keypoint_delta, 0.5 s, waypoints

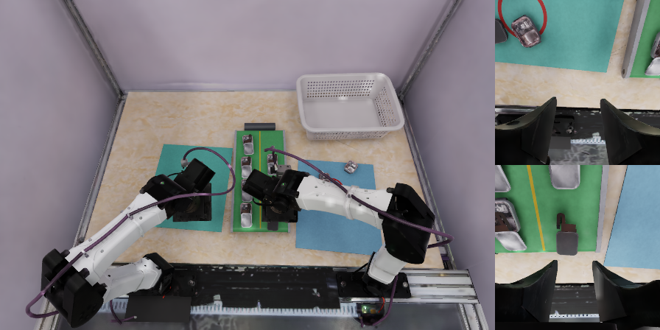R 65 868 330, 2 95 32, 100 -1 -3, 46. L -171 832 323, 2 94 35, 100 -2 1, 55. Camera 954, -3 86 51, 100 3 0

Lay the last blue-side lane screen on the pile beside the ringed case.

R487533504505496512495499506 L495503504491498506500495508
